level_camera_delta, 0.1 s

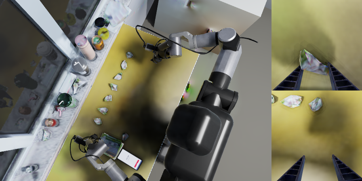R 111 1318 471, -42 90 12, 27 0 96, 57. L -308 1416 -80, -39 90 19, 43 0 90, 50. Camera 1429, 0 98 18, 100 0 0

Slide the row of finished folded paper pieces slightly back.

R500500500500500500501 L500500500500500500495
